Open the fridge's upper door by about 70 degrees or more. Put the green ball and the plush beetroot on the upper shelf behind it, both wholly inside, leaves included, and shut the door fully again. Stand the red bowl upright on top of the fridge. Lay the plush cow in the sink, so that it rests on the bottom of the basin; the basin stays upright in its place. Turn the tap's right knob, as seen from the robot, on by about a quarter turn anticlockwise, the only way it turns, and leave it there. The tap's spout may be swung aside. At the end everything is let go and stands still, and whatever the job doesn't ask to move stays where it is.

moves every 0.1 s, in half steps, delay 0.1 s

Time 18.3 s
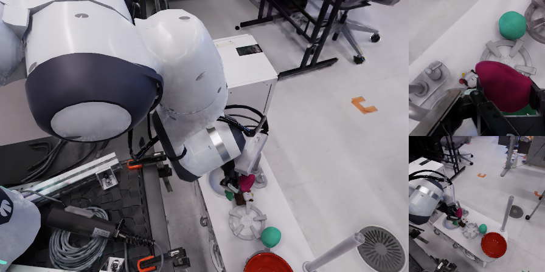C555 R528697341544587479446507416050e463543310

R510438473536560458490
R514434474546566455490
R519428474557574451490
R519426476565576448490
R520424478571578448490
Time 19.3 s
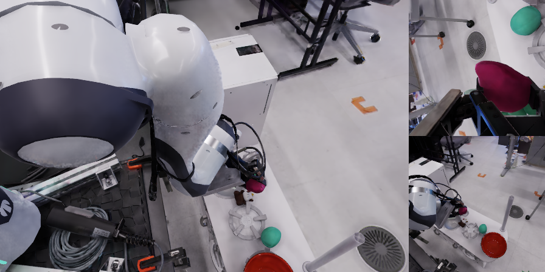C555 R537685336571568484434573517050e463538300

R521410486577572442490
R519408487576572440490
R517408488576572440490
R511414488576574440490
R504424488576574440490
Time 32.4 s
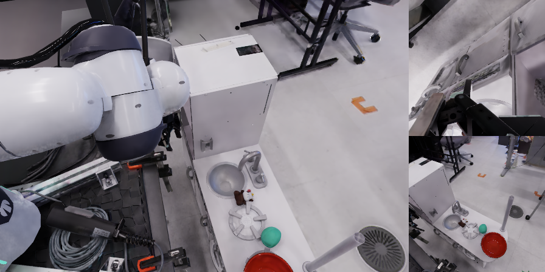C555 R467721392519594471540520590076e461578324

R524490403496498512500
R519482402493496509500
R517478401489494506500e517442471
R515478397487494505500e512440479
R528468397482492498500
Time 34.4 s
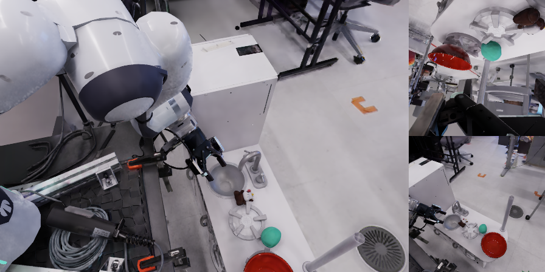C555 R512694349557560444560515578076e460552322

R647396443567520509500
R661416453566506526500
R625474444546474548500
R582522442527456559500
R537546460513456549500e516538418
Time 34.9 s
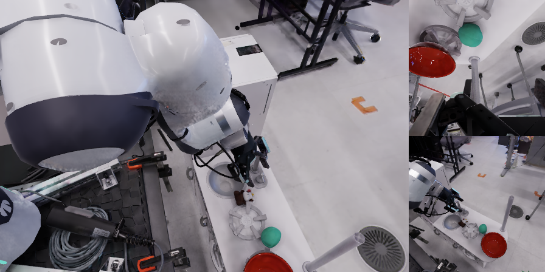C555 R542681334541586470558500581076e464541296

R515566469505442545500
R501558491502452531500
R505562479501444534500
R505550479500454525500
R512560456499434528500
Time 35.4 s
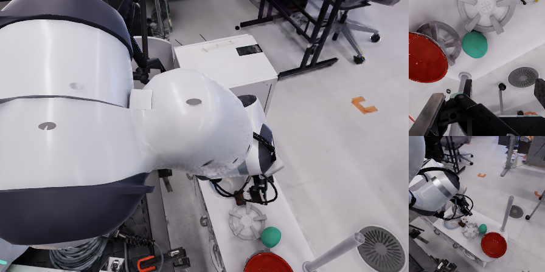C555 R544690329529594481528510595076e466548284

R512570443499422528500
R508564451500432523500
R511588439498424520500
R516608435497410516500
R519616451499418511500
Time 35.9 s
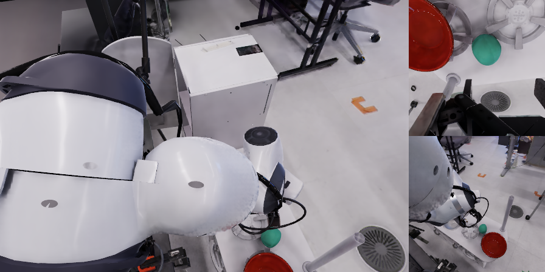C555 R546700318523597489483515598076e467557276

R521618463500430506500
R518590483501452504500e499594496
R513562500501468502500e499564509
R511532509500480500500
R510514509499488498500
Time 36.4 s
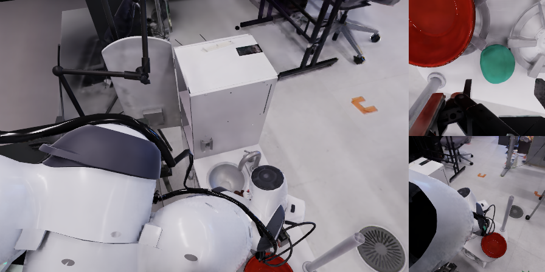C555 R549715312521598497454513588076e466571271

R505506507499494498500
R499506503
R494508500
R493510498
R494508500
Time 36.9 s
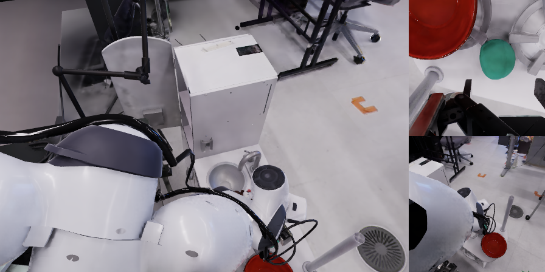C555 R550715313522597497452513587076e466573272

R494506502
R496504501
hold
hold
hold
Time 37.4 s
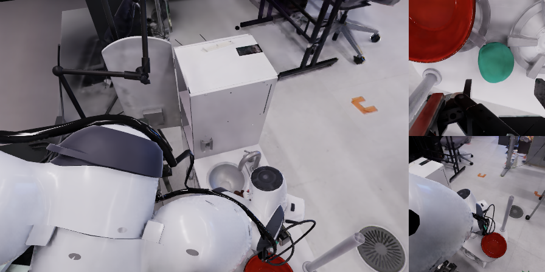C555 R549716313522597498451513586076e466574272

hold
R506520494
R511540488
R514562487501498502500
R516578490503494501500
R515580495503494501500
R517576500503494501500e486586534
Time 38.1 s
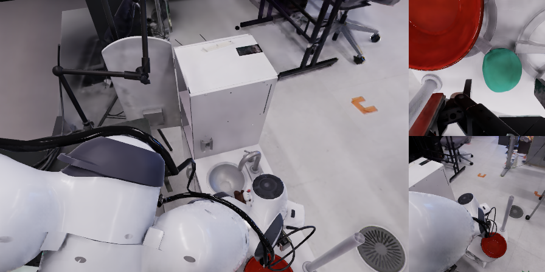C555 R550725310521598498449513585076e465581274

R517564505e488572538
R517552507500496500500
R516538509
R513532506
R510526503501500502500
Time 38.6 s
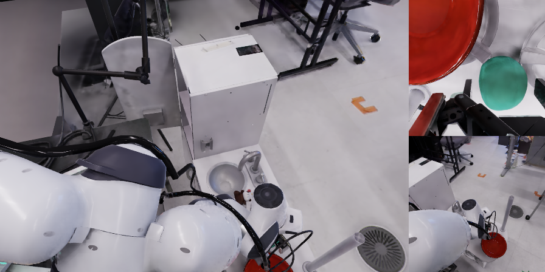C555 R552734312521598499446512584076e464592279

R506524500
R503520501e495520521
R499518503e497514522
R499512504
R501508502
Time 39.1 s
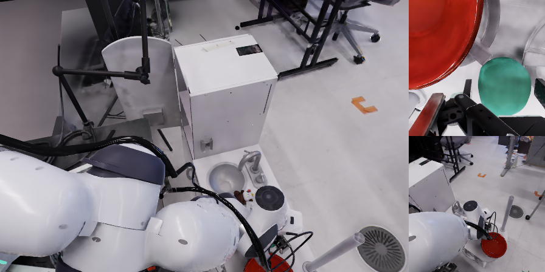C555 R553737313520598499446511584076e463595281

R500506500
R497506497
R496508495500500500460
R494508496501500502460
R495506498501500502460e501498508
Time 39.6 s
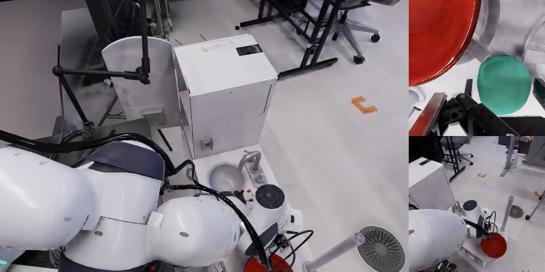C555 R553737313520598499446512583063e463596283

R497504499503500501460e503498508
R498502501500500500460
R498500501498498501460
R498498501498500501460
R497498499500500500460
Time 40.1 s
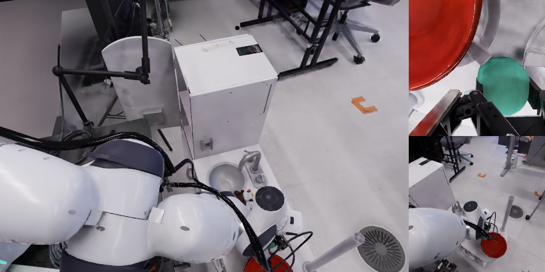C555 R553738313520598500446511583051e463596284

R496498499
R496498499
R496498499
R496498499
R496498499
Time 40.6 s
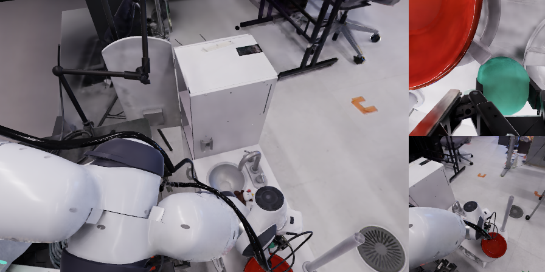C555 R553738313521598500446512583051e463596284

R496498499
R496498499
R496498499
R496498499
R496498499
R496498499
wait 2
